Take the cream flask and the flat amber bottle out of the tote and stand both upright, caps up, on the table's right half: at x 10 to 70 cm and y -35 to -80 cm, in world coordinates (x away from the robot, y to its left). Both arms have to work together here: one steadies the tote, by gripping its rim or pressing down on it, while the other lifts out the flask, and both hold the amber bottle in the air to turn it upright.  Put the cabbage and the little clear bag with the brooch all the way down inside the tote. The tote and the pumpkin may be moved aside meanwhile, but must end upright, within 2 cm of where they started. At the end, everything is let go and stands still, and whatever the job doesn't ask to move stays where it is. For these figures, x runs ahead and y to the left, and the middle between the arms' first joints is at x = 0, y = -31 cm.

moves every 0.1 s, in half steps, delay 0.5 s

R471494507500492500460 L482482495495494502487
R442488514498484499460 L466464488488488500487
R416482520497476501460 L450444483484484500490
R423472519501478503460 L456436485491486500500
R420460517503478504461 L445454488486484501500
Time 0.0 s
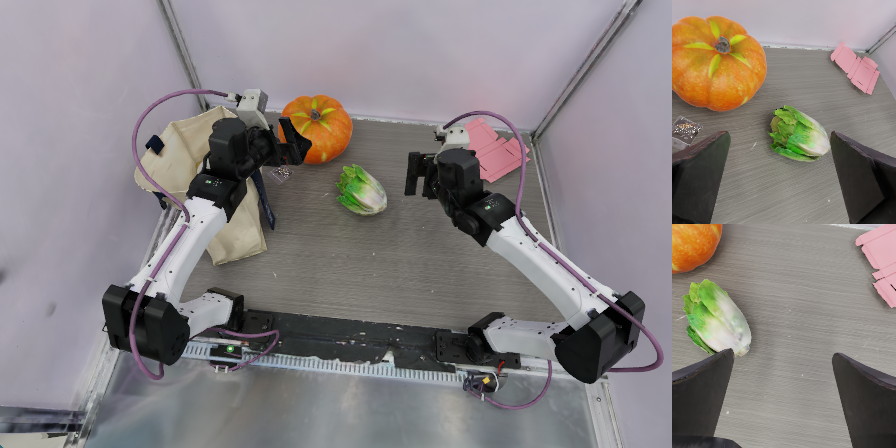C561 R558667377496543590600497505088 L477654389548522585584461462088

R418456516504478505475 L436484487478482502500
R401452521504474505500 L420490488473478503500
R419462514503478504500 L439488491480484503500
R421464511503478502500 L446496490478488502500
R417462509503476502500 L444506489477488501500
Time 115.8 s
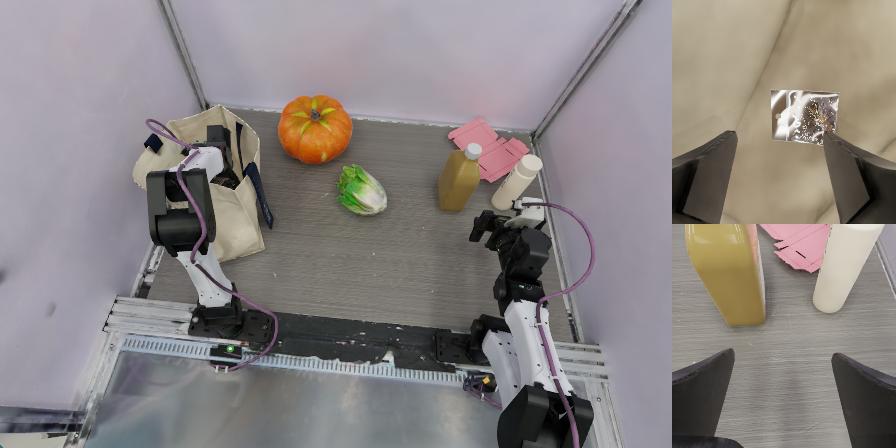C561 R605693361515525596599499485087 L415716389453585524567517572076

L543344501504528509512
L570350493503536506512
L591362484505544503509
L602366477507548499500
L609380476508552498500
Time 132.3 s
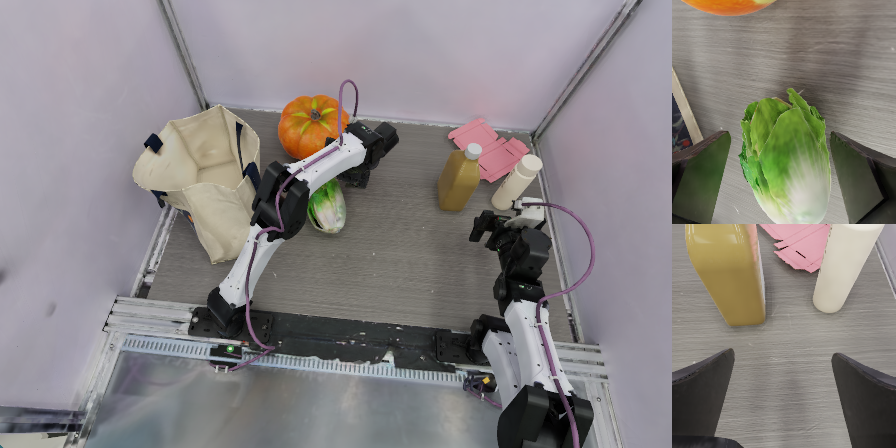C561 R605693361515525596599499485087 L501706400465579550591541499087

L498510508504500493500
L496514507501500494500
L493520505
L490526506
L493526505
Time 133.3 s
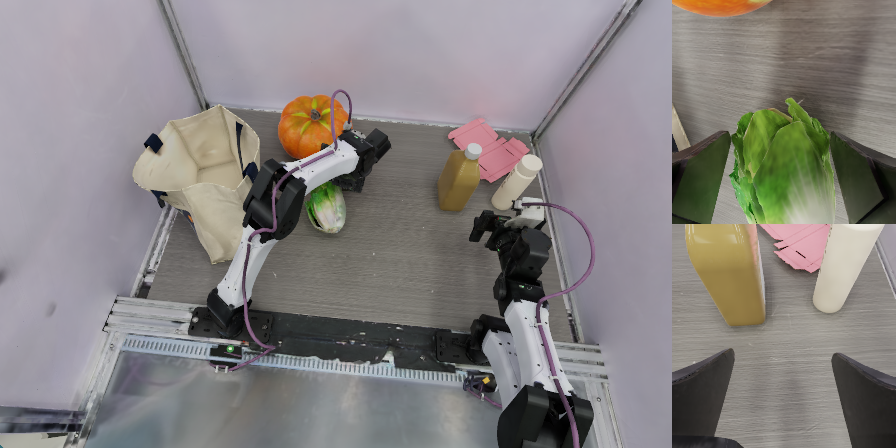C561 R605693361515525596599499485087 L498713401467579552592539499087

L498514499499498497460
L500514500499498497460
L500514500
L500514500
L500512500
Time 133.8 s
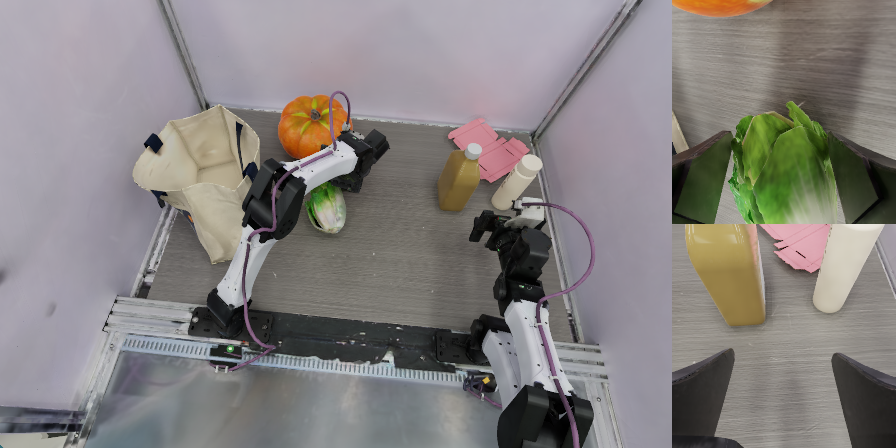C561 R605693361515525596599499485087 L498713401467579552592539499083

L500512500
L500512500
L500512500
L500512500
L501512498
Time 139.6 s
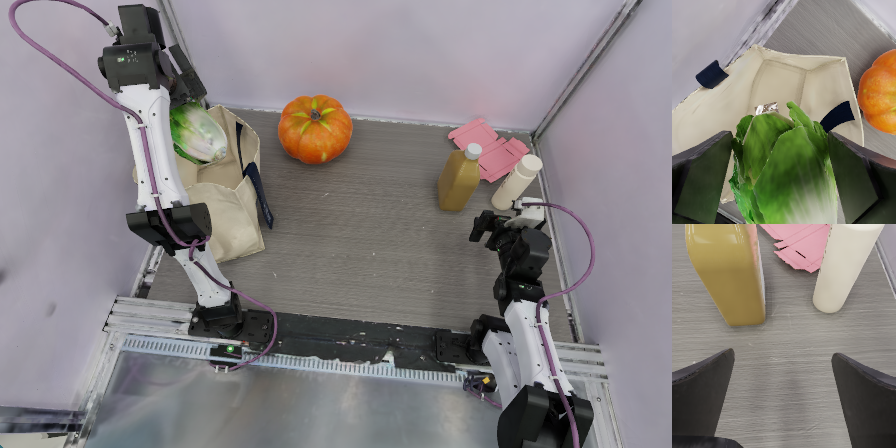C561 R605693361515525596599499485087 L415640398470573562583488554083

L500494500
hold
L498504499
L498504499
L498504499
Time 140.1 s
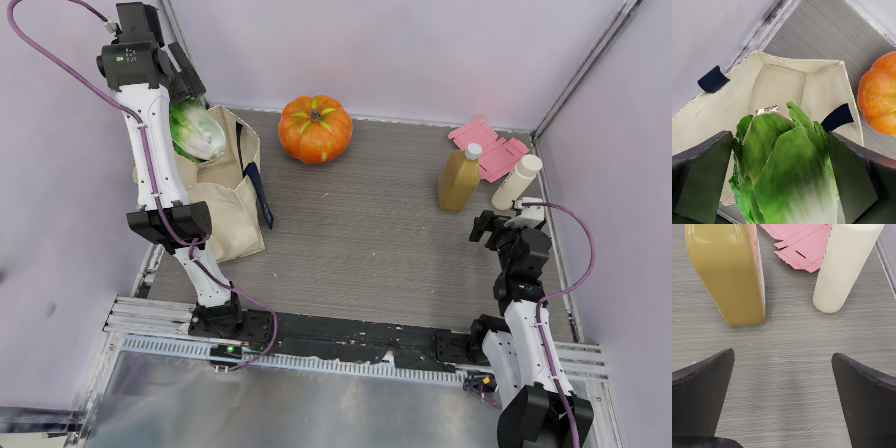C561 R605693361515525596599499485087 L414638398470571563584489553083

hold
hold
hold
L497528517499496502490
L495552534497494505490
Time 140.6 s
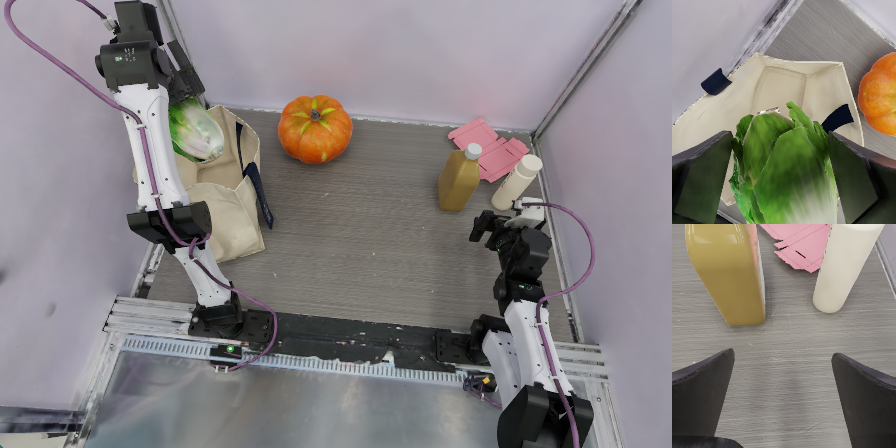C561 R605693361515525596599499485087 L414637398469571564585490552083

L494562544499494506490
L496552548508494511490
L496538548516494513490
L496526539518492512490
L492526527520494513490
L489530517519494515490
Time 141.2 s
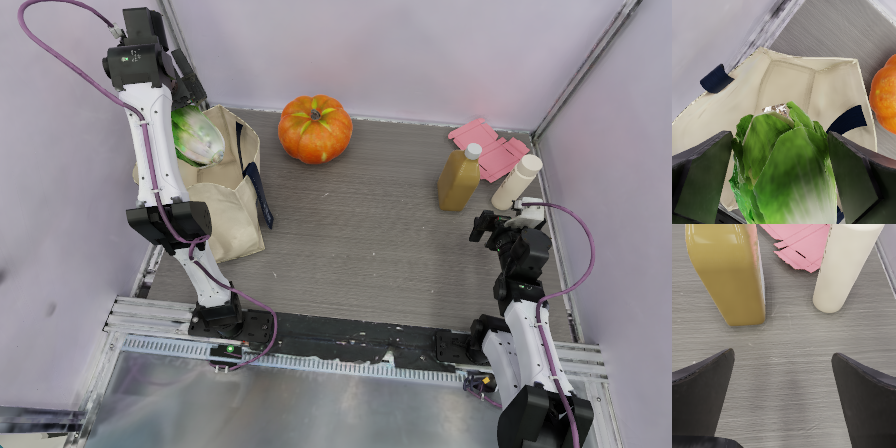C561 R605693361515525596599499485087 L413646399468575557584495554083

L489524508518496512490
L489526503516498513490
L488530505516500513490
L490528501514502512490
L492536498509502512490
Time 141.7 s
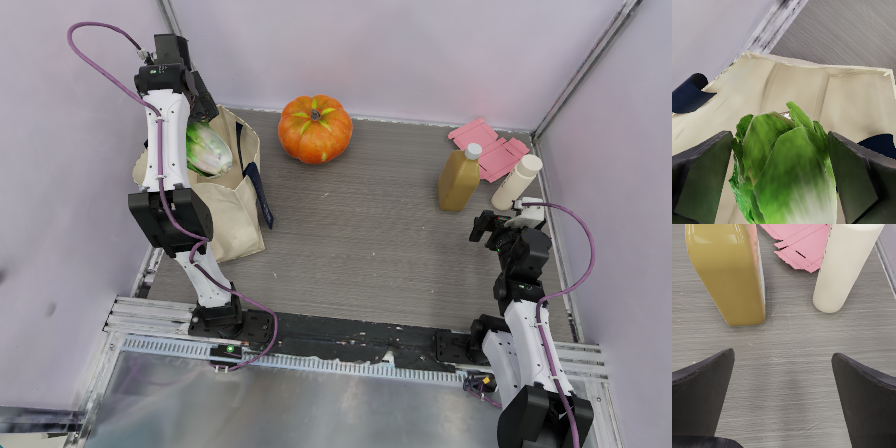C561 R605693361515525596599499485087 L412663405462577552583503556083

L496538500510504510490
L497530498510502510490
L502538492507504508490
L506538494508502507490
L508532493508502507490
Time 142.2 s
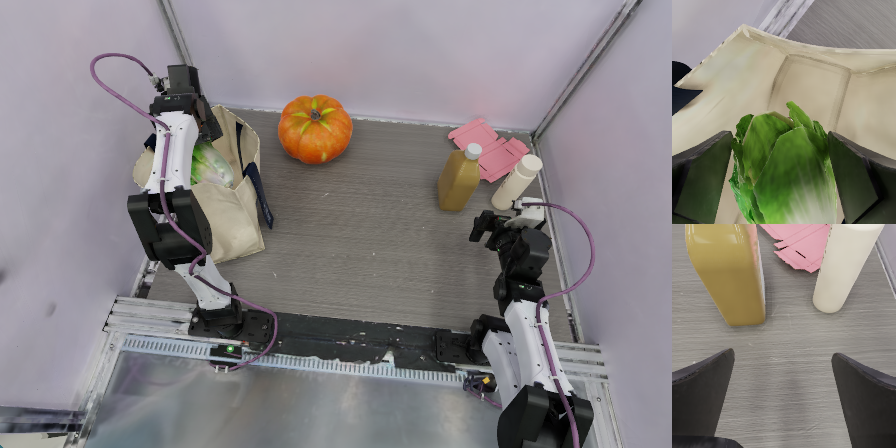C561 R605693361515525596599499485087 L410677403458576550582508557083

L512540491504502505490
L512538491503504504490
L508528493505502503490
L508526493503502502490
L510522499503502502490
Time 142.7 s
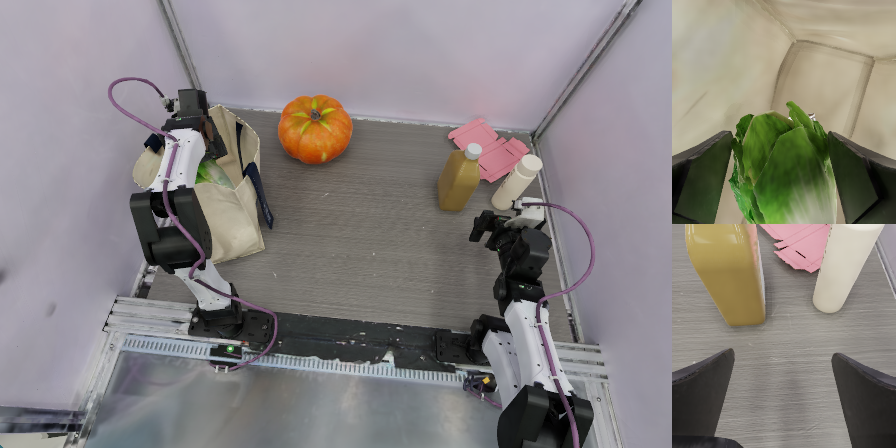C561 R605693361515525596599499485087 L410691399457577547583512555083

L509518500503502502490
L511520501501502503490
L508522502499502502490
L508524502
L507524499
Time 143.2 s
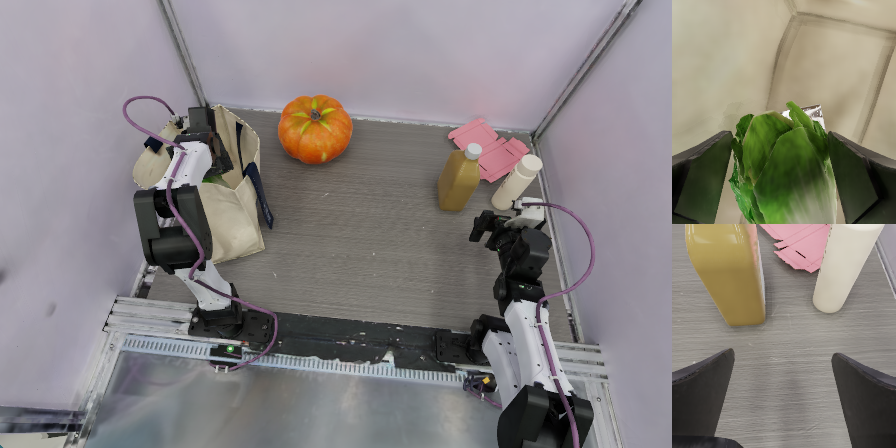C561 R605693361515525596599499485087 L412701396458579544583515554083

L506524497496500500490
L506522497
L507524499496500500490
L507522499
L507518499
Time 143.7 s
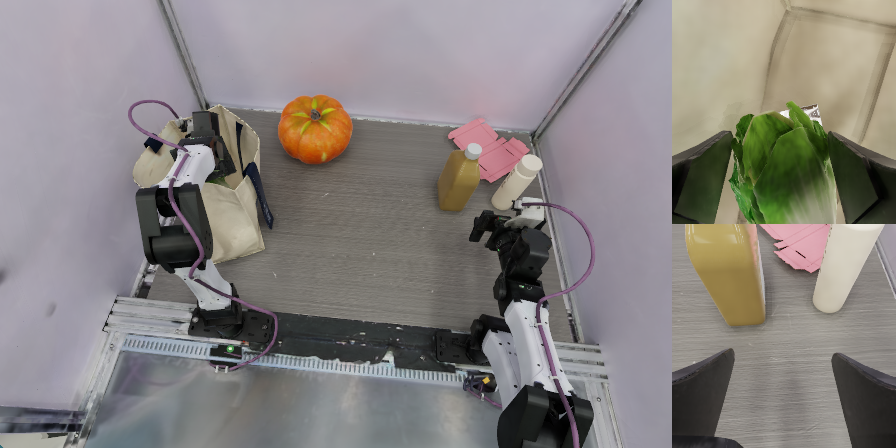C561 R605693361515525596599499485087 L413704396458579544584515553083

L505512498
L505508498499500502514
L505508498499500502506
L505508498499500502506
L504508497
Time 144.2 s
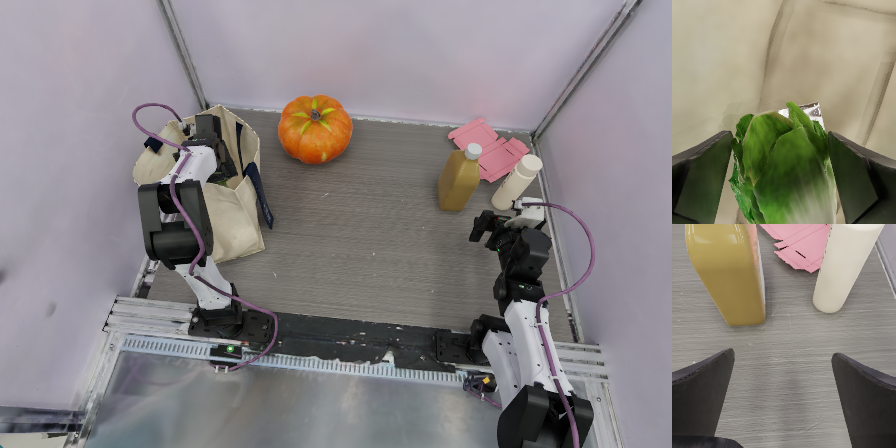C561 R605693361515525596599499485087 L413708396458581542584516552083

L503510495
L503510495
L503508495
L501504498
hold
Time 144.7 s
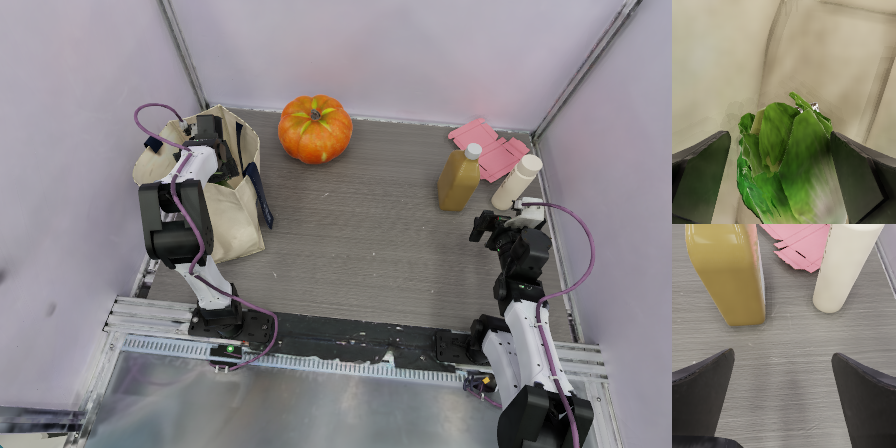C561 R605693361515525596599499485087 L414708396458580543584516552087

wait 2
L494490506503500499500
L490480510505502503500
L485468515507502504500
L482458520510502506500
L483444518509502505500
L488428518509504505500
L490404510511504504500
L493392496510506503500
L499370477512512502500
L504350468517518503500
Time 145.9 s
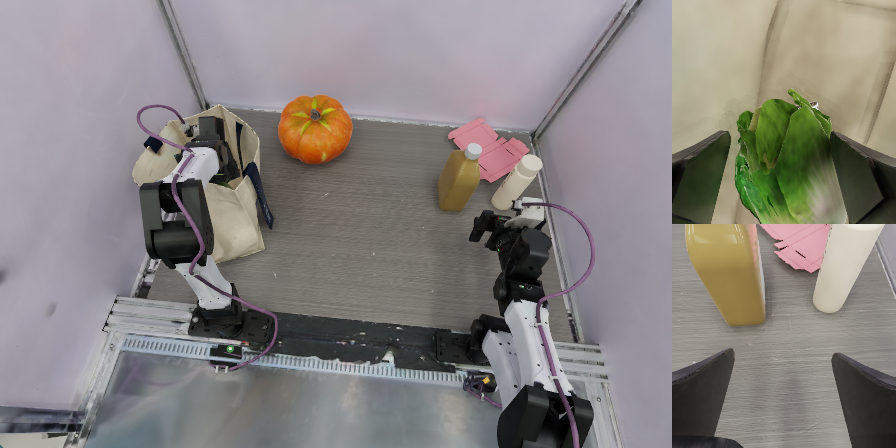C561 R605693361515525596599499485087 L414709396458580542584517551087

L520332463522528501500
L534328459523534499500
L554332457523542497500
L566340455521546496500
L579350452520550493500
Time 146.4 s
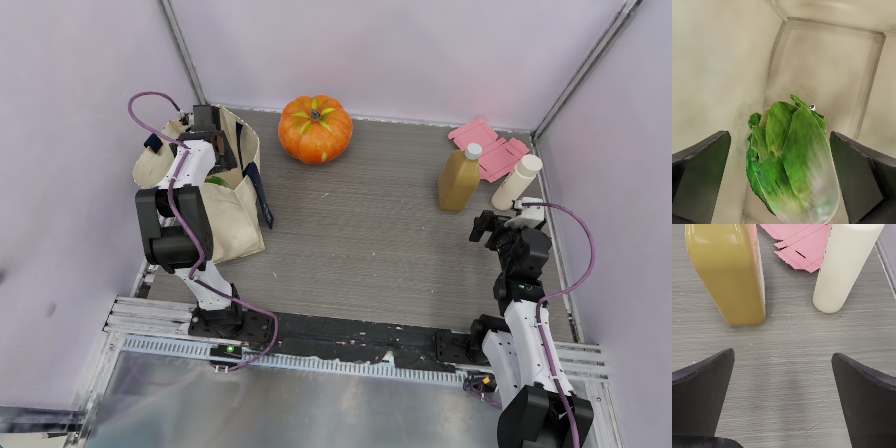C561 R605693361515525596599499485087 L414697397457577547585516550087

L593354453521554491500
L594366450523556492500
L594376447527556492500
L591392443531556494500
L589400442534556496500
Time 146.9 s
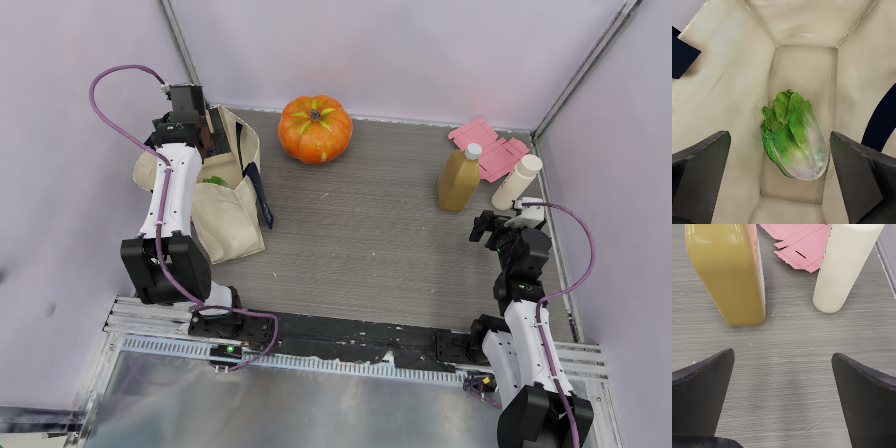C561 R605693361515525596599499485087 L419668392466568565592508538087

L566424459529542498500
L544448474519530499500
L524472490511518501500
L516484500506514501500
L513486501506512501500
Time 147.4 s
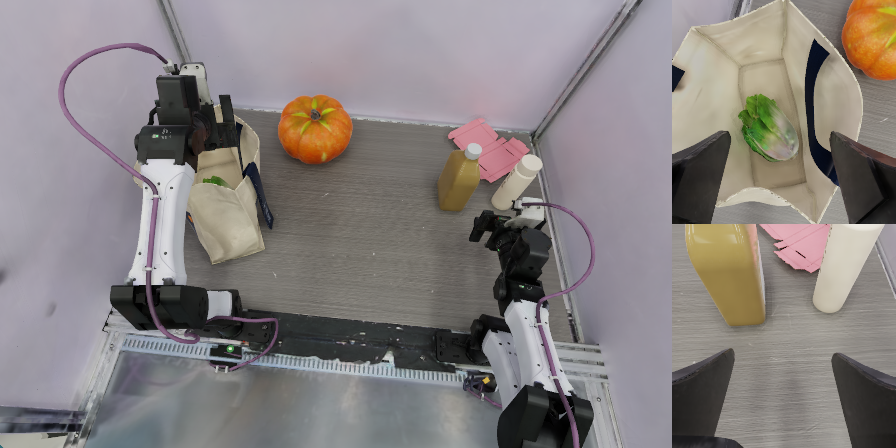C561 R605693361515525596599499485087 L433648385489557581599500513087

L513486501504512500500
L511486501504510500500
L506486501504506500500
L503486502
L499486502
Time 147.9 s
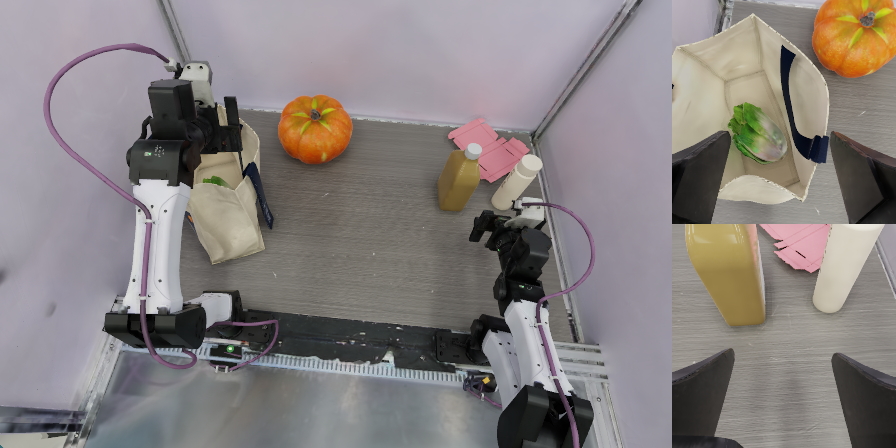C561 R605693361515525596599499485087 L438641381499550586600499502087

L499486502
L497488501
L497490501
L498496499
hold
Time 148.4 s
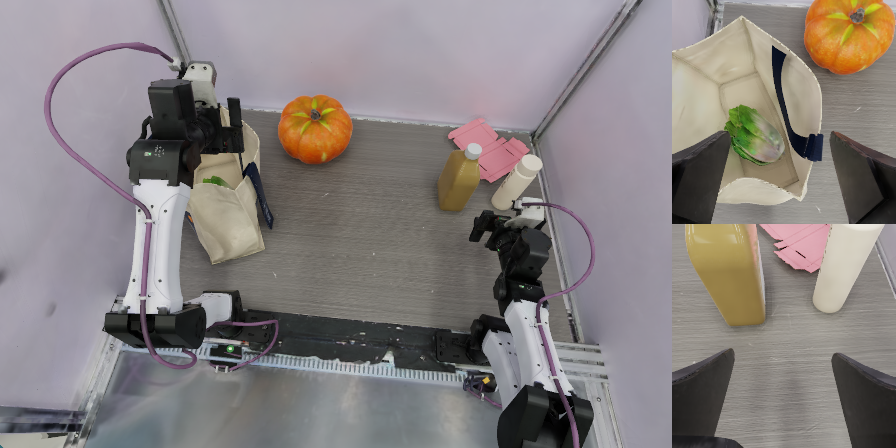C561 R605693361515525596599499485087 L440641381503550586600499497087

hold
hold
hold
hold
hold
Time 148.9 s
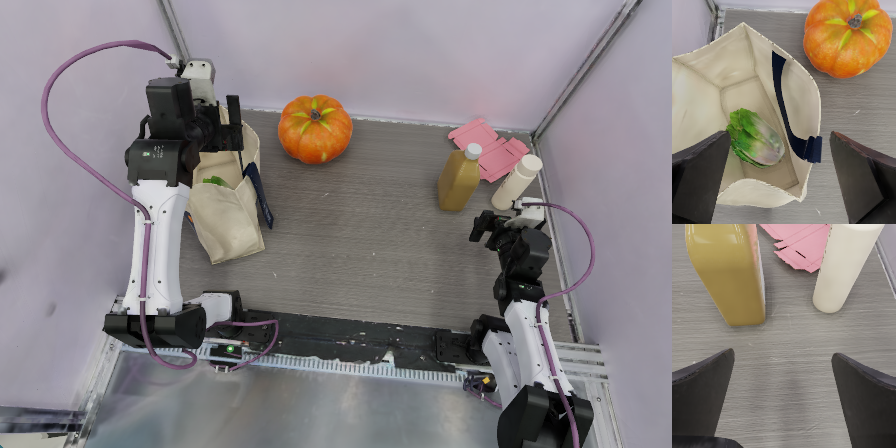C561 R605693361515525596599499485087 L440639381503549587600499497087

hold
hold
hold
hold
hold
